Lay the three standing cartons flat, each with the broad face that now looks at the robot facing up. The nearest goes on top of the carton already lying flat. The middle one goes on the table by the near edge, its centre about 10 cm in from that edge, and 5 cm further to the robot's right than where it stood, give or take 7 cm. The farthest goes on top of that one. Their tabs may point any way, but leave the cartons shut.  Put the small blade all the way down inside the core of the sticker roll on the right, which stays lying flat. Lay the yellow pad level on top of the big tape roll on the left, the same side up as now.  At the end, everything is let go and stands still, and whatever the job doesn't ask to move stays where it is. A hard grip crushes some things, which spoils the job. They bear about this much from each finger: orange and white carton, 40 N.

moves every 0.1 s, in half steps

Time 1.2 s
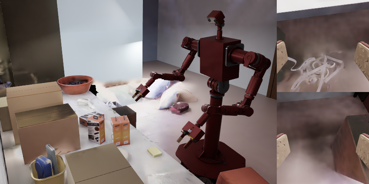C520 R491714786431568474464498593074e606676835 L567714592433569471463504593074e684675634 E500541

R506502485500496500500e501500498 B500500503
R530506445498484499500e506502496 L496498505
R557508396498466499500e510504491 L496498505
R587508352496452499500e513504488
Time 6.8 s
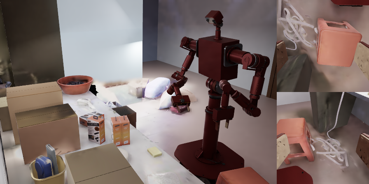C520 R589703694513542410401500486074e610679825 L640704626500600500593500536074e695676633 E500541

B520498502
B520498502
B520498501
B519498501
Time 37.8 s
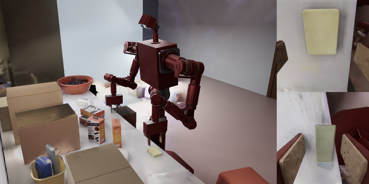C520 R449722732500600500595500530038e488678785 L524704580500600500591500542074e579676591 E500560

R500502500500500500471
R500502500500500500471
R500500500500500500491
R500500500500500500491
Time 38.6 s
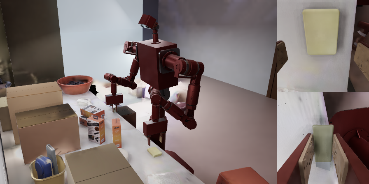C520 R450720733500600500595500531019e488678785 L524704580500600500591500542074e579676591 E500560

R494472504
R494472504
R494474504
R495474502
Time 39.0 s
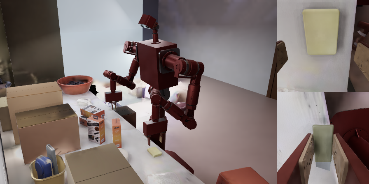C520 R448714734500600500595500531019e484678783 L524704580500600500591500542074e579676591 E500560

R495474502
R495478502
R495482502
R497490501
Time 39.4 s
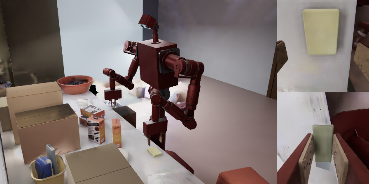C520 R447710735500600500595500530019e481678782 L524704580500600500591500542074e579676591 E500560

Re489498504
Re491500505
hold
hold
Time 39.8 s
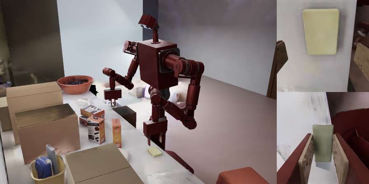C520 R447709734500600500595500531019e480678782 L524704580500600500591500542074e579676591 E500560

hold
R488502506e493498501
R457506520504498500490e476496504
R418510538508496502490e454492509
R382508557508494502490e435486516
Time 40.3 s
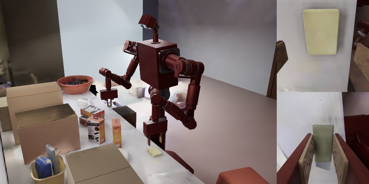C520 R438711738500600503594499533019e476677783 L524704580500600500591500542074e579676591 E500560

R358502576506494501490e424478521
R346494591504496500490e416472524
R344484601503496499490e413464525
R351476604500494500490e414458528
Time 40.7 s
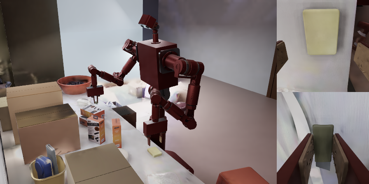C520 R407710757501600506592497538019e459671788 L524704580500600500591500542074e579676591 E500560

R368468601496496500490e422456529
R389466594492496498490e432456527
R412468578491496500490e444460524
R437474559493496501490e460468519
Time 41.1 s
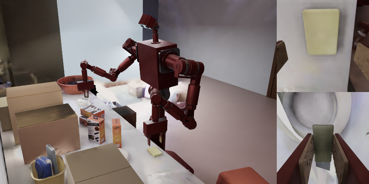C520 R382703778501600501590499543019e444662794 L524704580500600500591500542074e579676591 E500560

R463484536e477480511
R485492513e491492505
R497498501
hold
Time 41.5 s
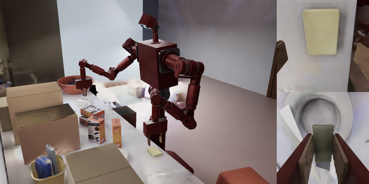C520 R379702780501600500590499543019e441660795 L524704580500600500591500542074e579676591 E500560

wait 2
R495508506
R490518513
R491514509
R492514507
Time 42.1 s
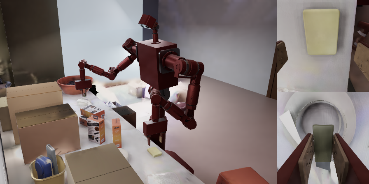C520 R377704782500600500590500543019e441659795 L524704580500600500591500542074e579676591 E500560

R491520509
R490524513
R493518510
R496518505
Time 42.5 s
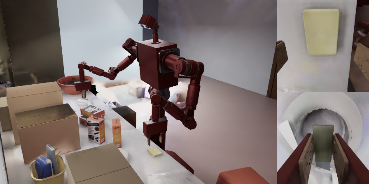C520 R375708784500600500590500543019e441659796 L524704580500600500591500542074e579676591 E500560

R496524503
R498528504
R498522504
R499522502
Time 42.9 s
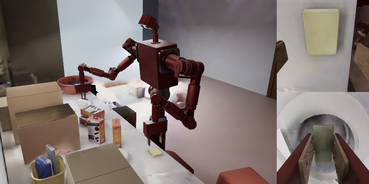C520 R374713785500600500590500543019e442660796 L524704580500600500591500542074e579676591 E500560

R500526500
R501528498
R500516500
R500514500
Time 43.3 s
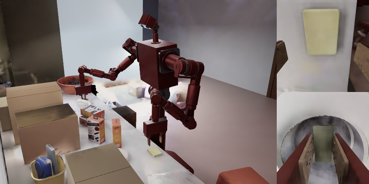C520 R374718785500600500590500543019e443661796 L524704580500600500591500542074e579676591 E500560

R500518500
R500516500
R500510500
R500504500499500502514
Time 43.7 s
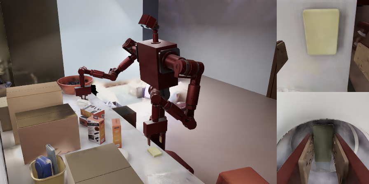C520 R374720785500600500590500543023e444661796 L524704580500600500591500542074e579676591 E500560

R500502500499500502509
hold
hold
hold
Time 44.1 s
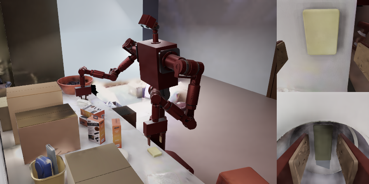C520 R375721785500600500590500543028e444662796 L524704580500600500591500542074e579676591 E500560

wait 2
R500488500
R500476500
R500482500
R500482500
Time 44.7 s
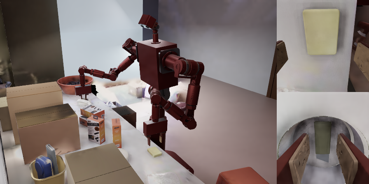C520 R375718785500600500590500543028e444661796 L524704580500600500591500542074e579676591 E500560

R500476500
R500472500
R500478500
R500478500500500500504
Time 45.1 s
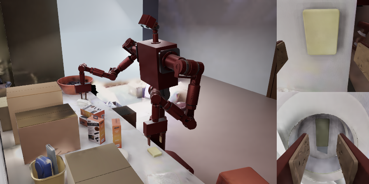C520 R375713785500600500590500544029e443660796 L524704580500600500591500542074e579676591 E500560

R500474500
R500470500
R500478500
R500478500500500500527
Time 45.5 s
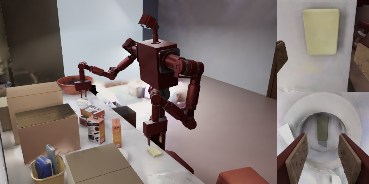C520 R375707785500600500590500544042e441659797 L524704580500600500591500542074e579676591 E500560

R499474502500500500527
R499472502500500500506
R500478500
R500480500500500500515
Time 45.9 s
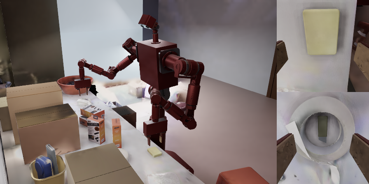C520 R375702785500600500590500544064e439658797 L524704580500600500591500542074e579676591 E500560

R500478500500500500515
R500486500
hold
hold
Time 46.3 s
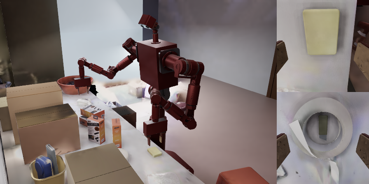C520 R375700785500600500590500544074e439657797 L524704580500600500591500542074e579676591 E500560

hold
L499512502
L499524502502498501500
L500518500
L499518502
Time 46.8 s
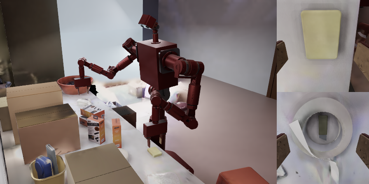C520 R375700785500600500590500544074e439657797 L524707580500600501590500543074e581676592 E500560

L499524502500498500500
L501528503
L501520503500498500500e507502519
L500520500e506504520
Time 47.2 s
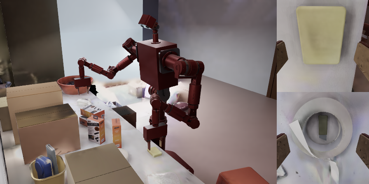C520 R375700785500600500590500544074e439657797 L524712580500600500590500544074e584676594 E500560

L499526502
L500518500
L502514501
L500518500
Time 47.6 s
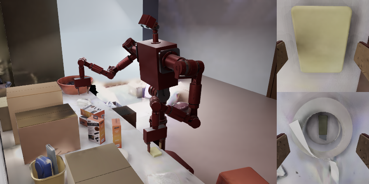C520 R375700785500600500590500544074e439657797 L524715580500600500590500544074e586676595 E500560

L500522500
L500522500
L502518501
L502512501e500502513
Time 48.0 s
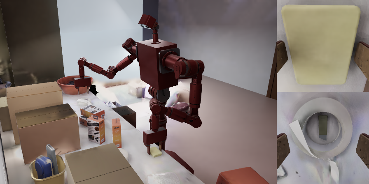C520 R375700785500600500590500544074e439657797 L524720580500600500590500544074e588676596 E500560

L500506500500498500475e496502514
L499502502500498500476
L500500500500500500491
L500500500500500500491
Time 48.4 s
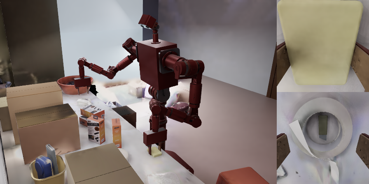C520 R375700785500600500590500544074e439657797 L524720580500600500590500545060e587676598 E500560

L500500500500500500490
L498492499
L496484498
L494476499
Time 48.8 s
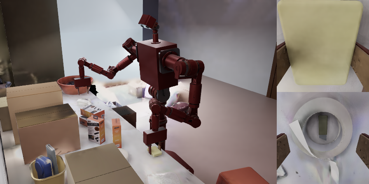C520 R375700785500600500590500544074e439657797 L524718580501600500590499545060e586676597 E500560

L494472499
L494474499
L494474499
L494472499
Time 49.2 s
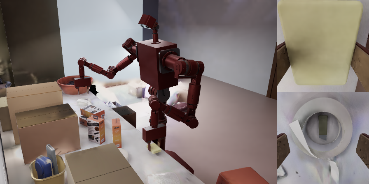C520 R375700785500600500590500544074e439657797 L523713580501600500589499545060e582676596 E500560

L495476497
L495480497e476502509
L496484500e477504511
L497490501
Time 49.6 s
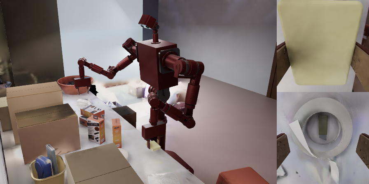C520 R375700785500600500590500544074e439657797 L522709580501600500589499545060e578677597 E500560

hold
hold
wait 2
L487502500500504500490e490500493
L448504502501514503490e467496476
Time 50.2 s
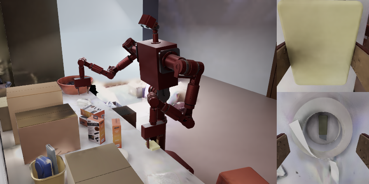C520 R375700785500600500590500544074e439657797 L519709580500600501591500542060e575676595 E500560

L403504503502524505490e437490450
L372502499500532504490e414478430
L359498493498534504490e397464418
L357494483499530502490e391448413
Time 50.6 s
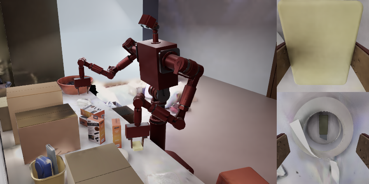C520 R375700785500600500590500544074e438657797 L497710580498600502597502524060e560672584 E500560

L366488469498524499490e391434413
L382480455497516496490e400422417
L401474444497506496490e414418426
L420472440e434424439
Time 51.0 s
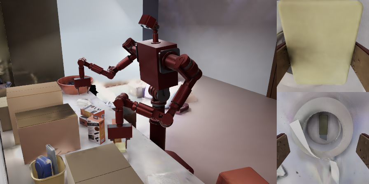C520 R375700785500600500590500544074e438657797 L470706571500600501599500511060e538656566 E500560

L442474446498496499490e454438456
L466480464e473460474
L486490487e492486489
hold
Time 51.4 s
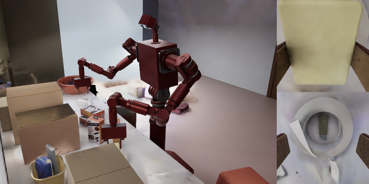C520 R375700785500600500590500544074e438657797 L464703565500600500599499513060e533648561 E500560

hold
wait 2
L500512500
L500522500
L500526500
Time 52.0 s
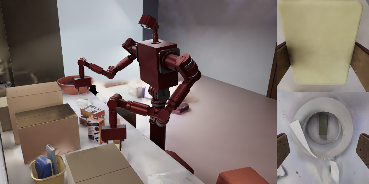C520 R375700785500600500590500544074e438657797 L464706565500600500599499513060e533649561 E500560

L500528500
L498524499
L500520500
L500518500
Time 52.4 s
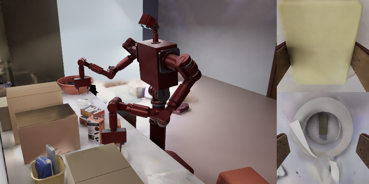C520 R375700785500600500590500544074e438657797 L464710564501600500599499513060e534650562 E500560

L500512500
L500508500
L500504500500500500515
L500500500500500500515
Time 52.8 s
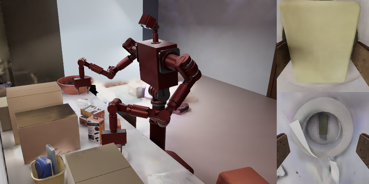C520 R375700785500600500590500544074e438657797 L464712564501600500599499513071e534650562 E500560

L500500500499500502505
hold
hold
hold
L500490500
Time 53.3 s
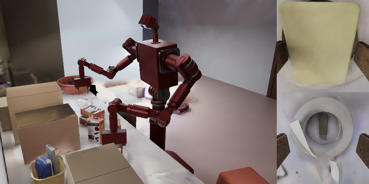C520 R375700785500600500590500544074e438657797 L464712565500600500599500513073e534651562 E500560

L500480500
L500474500
L500472500
L498472499
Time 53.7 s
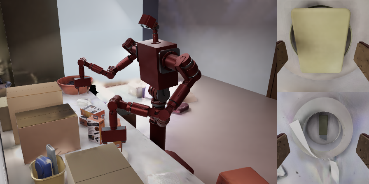C520 R375700785500600500590500544074e438657797 L464707565500600500599500513073e533649561 E500560

L500478500
L500482500
L500490500
hold
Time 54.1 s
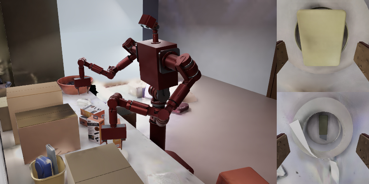C520 R375700785500600500590500544074e438657797 L464704565500600500599500513073e533648561 E500560

hold
hold
L498484513e492496503
L495446542503500499500e476490509
L495404571e460482519
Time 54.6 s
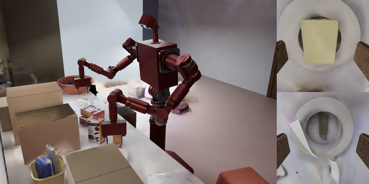C520 R375700785500600500590500544074e438657797 L464699568501600500599499514073e531648561 E500560

L501386578e452478521
L509396564e457480520
L508430539497500501500e471486515
L504472515e488494507
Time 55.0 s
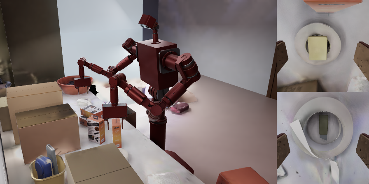C520 R375700785500600500590500544074e438657797 L465678581500600500599500514073e523644565 E500560

L501494503
hold
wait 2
L497492534e486502520
L494472610e456500563
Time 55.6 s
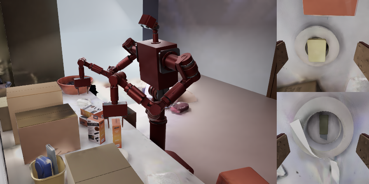C520 R374700784500600500590500544074e438657797 L465676588501600500599500515073e520644569 E500560

L496454662e437496599
L500458633e449494587
L501480558e478496541
L499496511
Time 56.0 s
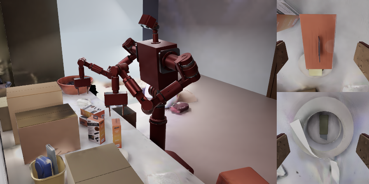C520 R375700785500600500590500544074e438657797 L464670609500600500599500513073e512643582 E500560

hold
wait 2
L500510496
L499522493
L498528490
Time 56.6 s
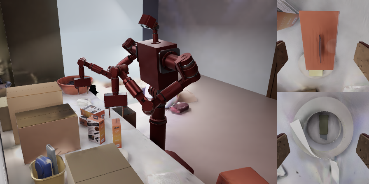C520 R375700785500600500590500544074e438657797 L464672608500600500599500513073e513644581 E500560

L498528490
L499526493e513504482
L500528496e512504484
L500528496
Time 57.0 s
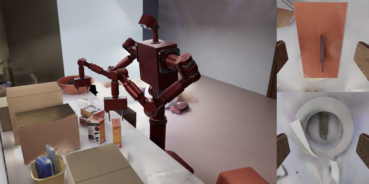C520 R375700785500600500590500544074e438657797 L464677607500600500599500513073e515645579 E500560

L501528498
L500526500
L500526500
L500524500
